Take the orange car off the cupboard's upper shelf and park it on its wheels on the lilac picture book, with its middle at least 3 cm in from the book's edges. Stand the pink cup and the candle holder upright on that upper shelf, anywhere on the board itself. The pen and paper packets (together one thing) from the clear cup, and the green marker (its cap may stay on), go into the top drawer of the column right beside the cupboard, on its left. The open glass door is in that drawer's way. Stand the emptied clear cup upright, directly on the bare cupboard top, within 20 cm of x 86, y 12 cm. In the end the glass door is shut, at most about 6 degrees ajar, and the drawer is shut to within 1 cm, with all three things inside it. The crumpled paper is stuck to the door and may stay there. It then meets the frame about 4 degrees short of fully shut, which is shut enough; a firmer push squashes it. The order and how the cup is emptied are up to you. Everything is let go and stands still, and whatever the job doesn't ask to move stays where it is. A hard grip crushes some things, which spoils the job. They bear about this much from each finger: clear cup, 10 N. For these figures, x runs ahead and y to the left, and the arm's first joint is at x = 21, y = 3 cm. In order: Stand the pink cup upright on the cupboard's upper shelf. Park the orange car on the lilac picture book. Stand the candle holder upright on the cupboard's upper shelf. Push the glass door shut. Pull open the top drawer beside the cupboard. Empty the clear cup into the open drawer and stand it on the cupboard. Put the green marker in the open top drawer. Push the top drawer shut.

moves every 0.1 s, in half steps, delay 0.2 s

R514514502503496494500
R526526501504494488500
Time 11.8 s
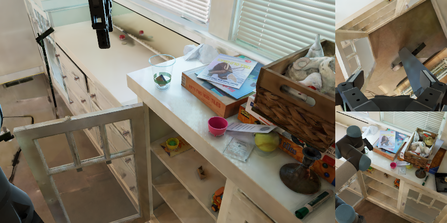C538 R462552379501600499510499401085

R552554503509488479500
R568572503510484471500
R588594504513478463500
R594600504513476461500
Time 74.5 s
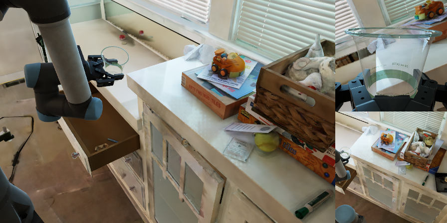C538 R454612462587517547541531414066

R632500491475496478500
R625514500478496481500
R619520502480496481500
R588530506487498488500
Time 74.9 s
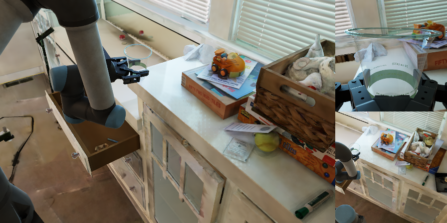C538 R477609459587511548548510413066

R563536508491500493500
R535532511
R527528510
R512514504
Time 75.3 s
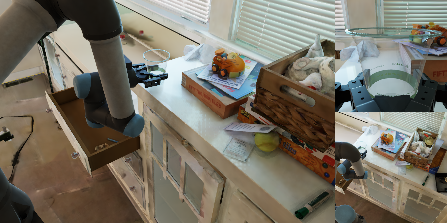C538 R492615460587509549549500413066

R506506501
R502498498500500500519
R504498499500500500519
R502498498500500500518
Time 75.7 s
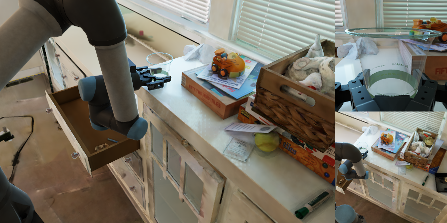C538 R494618461587509549549500413066

R502498498500500500506
hold
hold
hold
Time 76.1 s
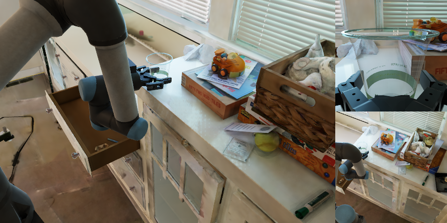C538 R494618461587509549549500413085

hold
R485494490
R468492482
R434486463
R413482454
R404474433499500504462
R414470420497498506462
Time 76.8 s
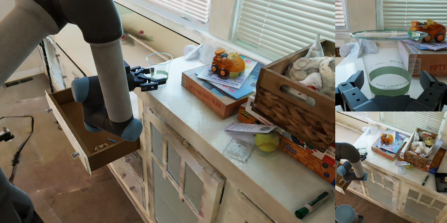C538 R487616457587509549549500413085

R472464393490496517463
R524462378484494526479
R566458366479496534494
R568460368479496536500
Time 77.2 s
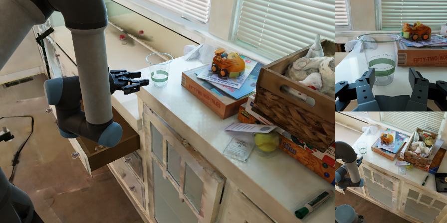C538 R476611441585517550550499414050

R574464369479496534500
R576468369482496532500
R582476370484496528500
R586480370484498528500
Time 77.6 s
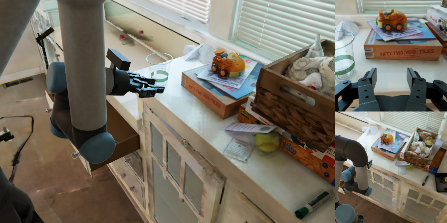C538 R489604416577541548553499415047

R592488373484498526500
R595490375485500522500
R599500380487500519500
R604504383489502519500
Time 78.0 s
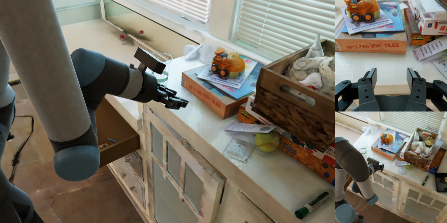C538 R505601393568559544554500416047

R606510383490502517500
R608508383490502517500
R608510383490500515500
R610508386490502517500
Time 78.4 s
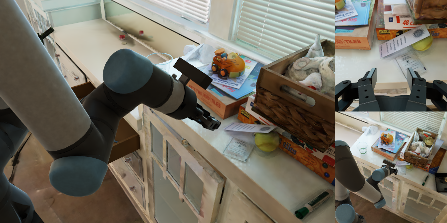C538 R523602371561569539553501415047

R608510385490502517500
R608510385488502517500
R606512385490500517500
R608512385490502517500
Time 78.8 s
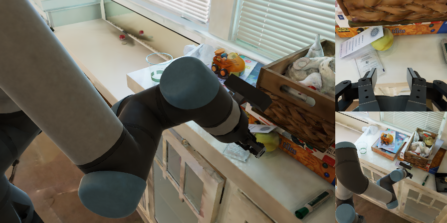C538 R543604350553578533552501415047

R594512400492502515500
R582512412492502511500
R554510441495500507500
R538508459495500505500
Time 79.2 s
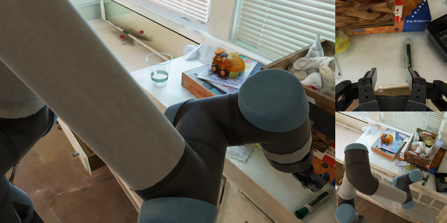C538 R561605331546584528552500414047

R515506482
R507504493
hold
hold
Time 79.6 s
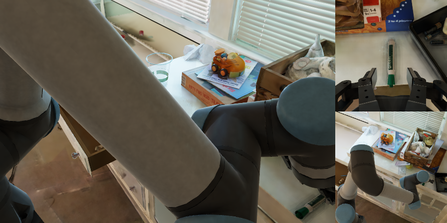C538 R567606324543586526552500414047

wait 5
R507516505
R517532510
R524548515
R528554518
R530558518
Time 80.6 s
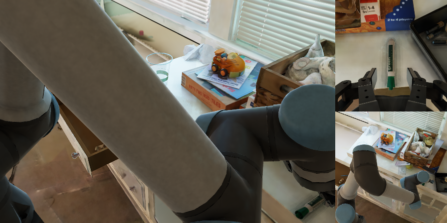C538 R569610325543587526552500414047

R530558518
R524546515
R519536513
R509518507500498500460
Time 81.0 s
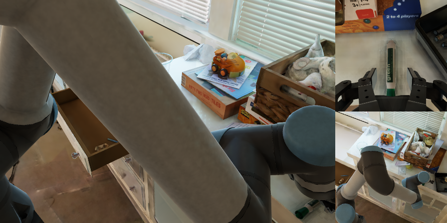C538 R574620328543587526552500414047

R506508503500498500460
R502500502500498500460
R502498500500500500470
R500500500500500500484
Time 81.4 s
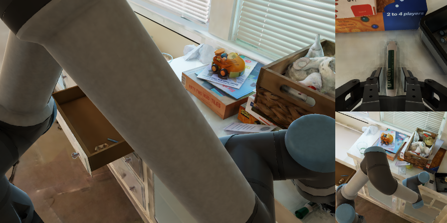C538 R576624329542587526552500415023

R500500500500500500484
R500500500500500500484
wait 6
R493482495
R485464490
R481456487
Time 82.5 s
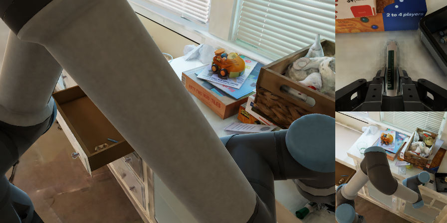C538 R576624329542587526552500415016

R483460490
R491476493
R495486495
R498496498
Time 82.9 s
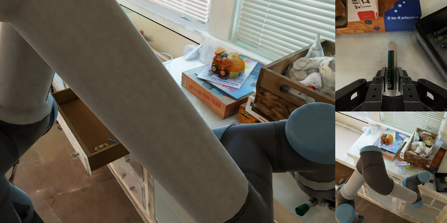C538 R573617328542587526552500415016

hold
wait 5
R482494502
R463486503
R423472506500500502490
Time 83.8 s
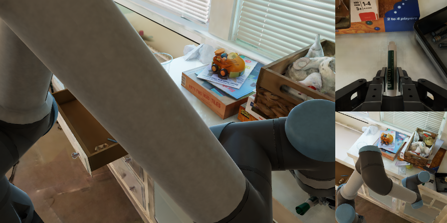C538 R572616327542587526552500415016

R398462507498498502490
R374458524
R368458539498496502490
R371470572
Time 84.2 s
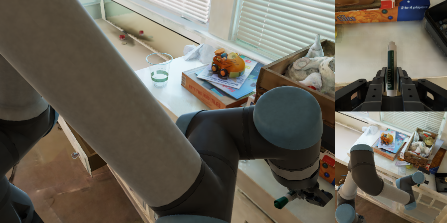C538 R558611329541587526553500415016

R379480593500496502490
R390494616500494500490
R395496623500494500490
R400498628500494498490
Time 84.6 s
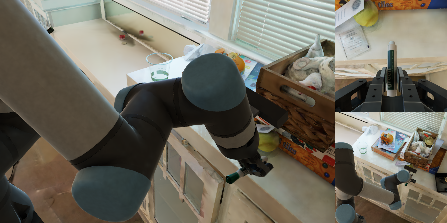C538 R535606342540588526554500416016

R400498628500494498490
R400498628500494498490
R398498630500494500490
R398498628500494500490
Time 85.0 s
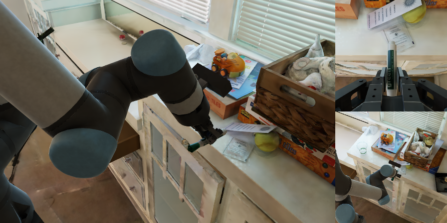C538 R517606364540587528558500418016

R396500627500494500490
R398500628500494498490
R398500628500494498490
R398500628500494500490
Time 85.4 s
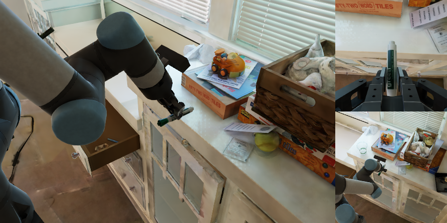C538 R498605387539587530561500420016

R398500628500494500490
R398504630500494500490
R400508630500494498490
R400514630500494500490
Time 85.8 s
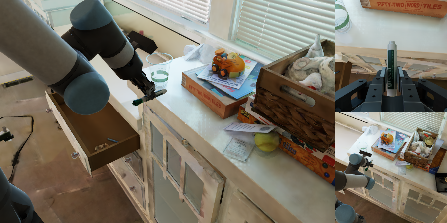C538 R479605410538587531564500423016

R402518628500492500490
R402526628500492502490
R404532628500492500490
R404540628500492500490
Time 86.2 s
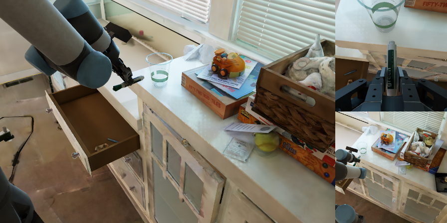C538 R461608434537587533567500426016

R404546628498490500490
R406554627498490502490
R407558625498490502490
R409562623498490502490
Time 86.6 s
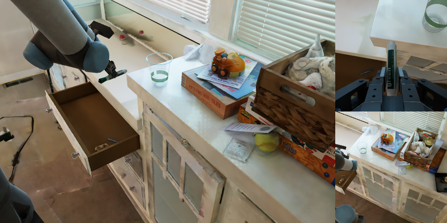C538 R444614456535587534571500429016

R409562623498490502490
R411572619498492502490
R412578615498492502490
R419594606498492502490
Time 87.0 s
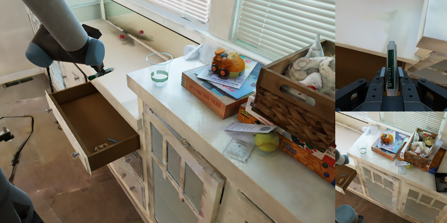C538 R428625479531588536575500434016

R426604599498490502490
R436622584498492502490
R442628575496492501490
R454640560496494501490
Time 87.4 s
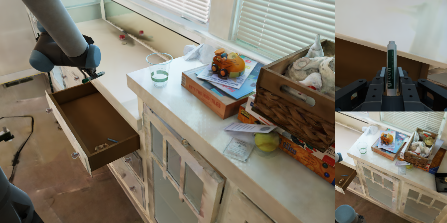C538 R414641498529589536579500438016

R461644553498494502490
R470650540
R473652535498496502490
R476654529
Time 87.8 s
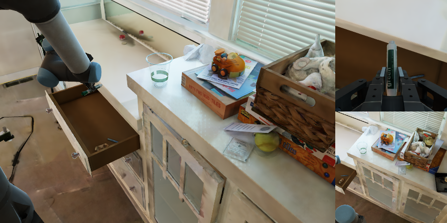C538 R406665509526590536581500441016

R476654527498494502490
R476652525
R478650525498494502490
R483636522
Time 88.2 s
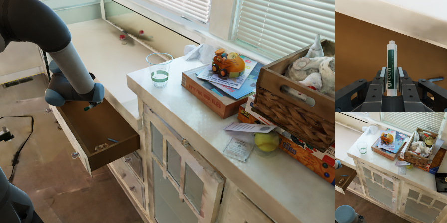C538 R403692515525590535582500443016

R488624515
R493604507
R496592503
R498570500
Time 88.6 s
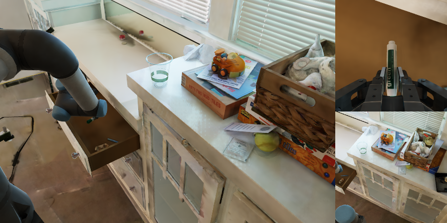C538 R401715519523591535583500445016

R498556498
R499532496
R498516498
R499508496500500500522
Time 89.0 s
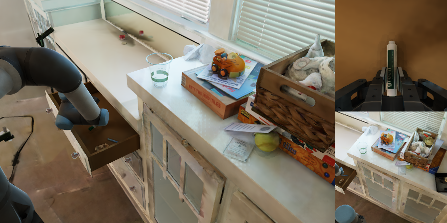C538 R401726519523591535583500445016

R498508498500500500522
R499506496500500500522
R499506496498500500513
R499506496
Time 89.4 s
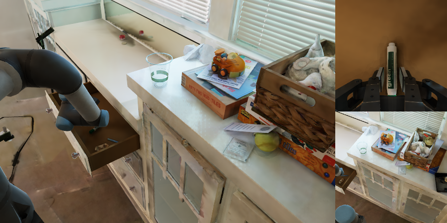C538 R401727519523590536583500445031

hold
hold
hold
hold
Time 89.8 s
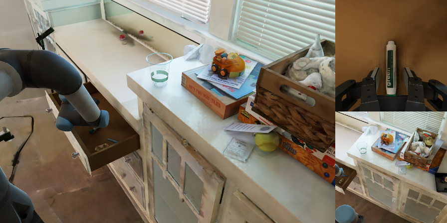C538 R401728519524591535583500445038

R498480500
R496460501498502502500
R492420503496506503500
R489394505495510505500
R485372504493512505500
R483368504493512505500
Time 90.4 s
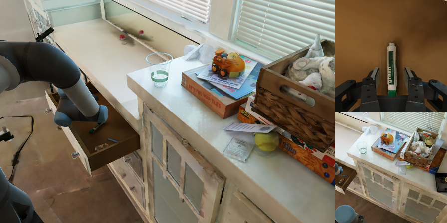C538 R400720519523592532582500443038

R455382486493514507462
R429398470493518509462
R398440450493522509463
R385468442493524509479
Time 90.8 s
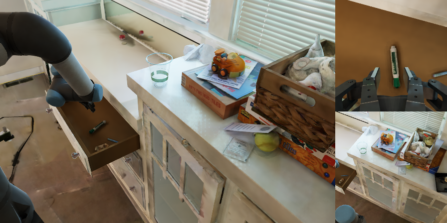C538 R395699517522594526577500436029

R375490435493522507495
R377490435493522509500
R383504438493522507500
R387518441493522509500
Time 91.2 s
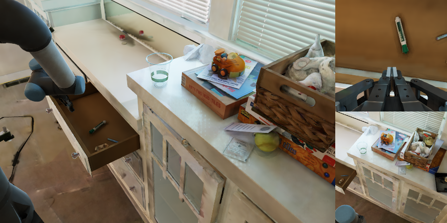C538 R374694506520596518567500426001

R424554462495516505499
R460584481497510504499
R498602502
R507598507
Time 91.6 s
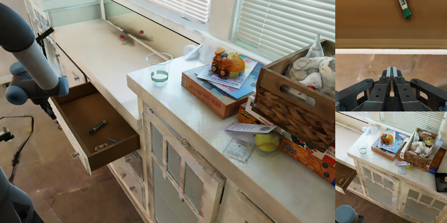C538 R357700497517598512557500418001

R509574507
R507552505
R506522503
R504508503
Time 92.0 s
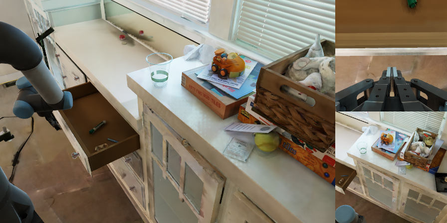C538 R357716498518598512556500417001

hold
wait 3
R509500507
R517500512
R520500515
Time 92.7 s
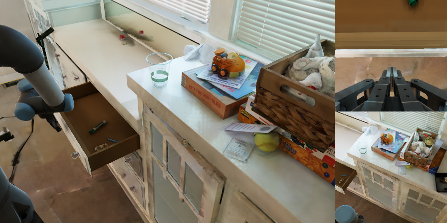C538 R358718498518598512556500417001

R520500513
R526502518
R534502521501500496499
R552502533505500491499
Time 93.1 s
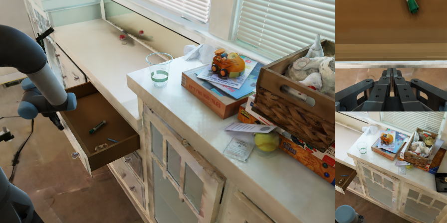C538 R361718501517598512556500417001

R567502543510500485499
R587502558513500481499
R596500563515500480499
R604498568515500478499
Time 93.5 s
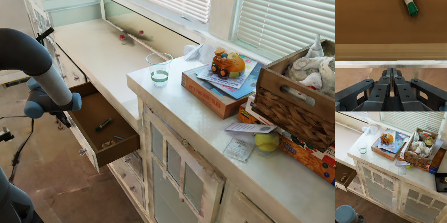C538 R370718507523596516557500418001

R604498570515500476499
R604498570515502476499
R604498570515502476499
R602498568515500478499
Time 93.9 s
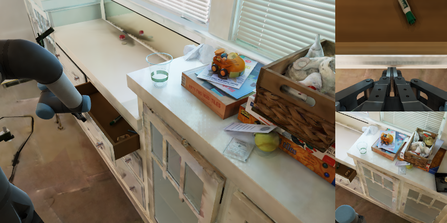C538 R387718519536590524557500418001

R600498568515500480499
R585496556512500485499
R572496548510502489499
R550498533505500493499
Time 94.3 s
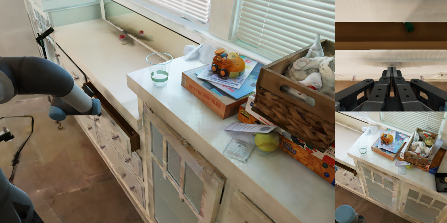C538 R405718531547582532557500418001

R537500525
R519500511
R510500503
R504500499
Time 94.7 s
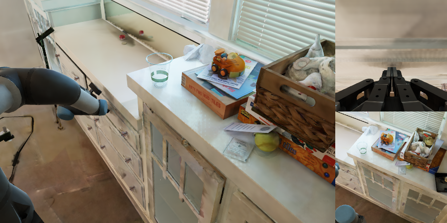C538 R413718537550579535557500418001

hold
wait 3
R491490493500500500540
R480482485500500500540
R459464472500500500540
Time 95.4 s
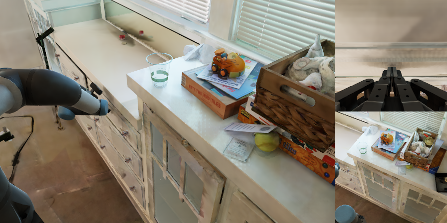C538 R414718537551579535557500418002

R446452467500500500540
R433440461502500500540
R431438460502500500540
R435442461502500500532
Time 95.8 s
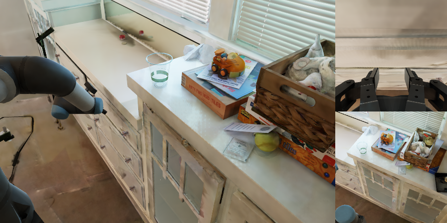C538 R407712531551579534557499418047

R440446466500500500520
R455460476500500500507
R466470485
R483486494
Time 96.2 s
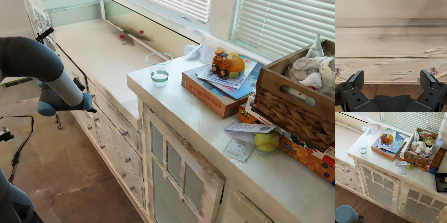C538 R397703524551579534556500417085

R488492498
R494496501
R494496501
R496496501
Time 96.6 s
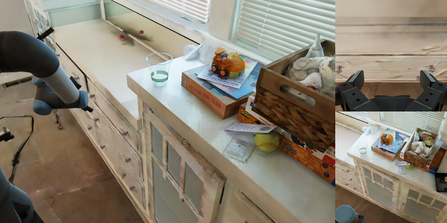C538 R394701522551579534556500417085

R496498501
hold
hold
hold
hold
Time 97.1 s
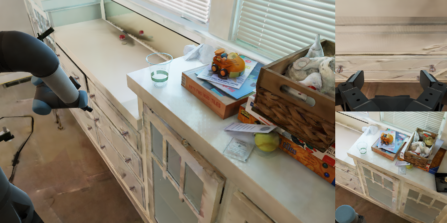C538 R393700523551579534557500418085

hold
hold
hold
hold
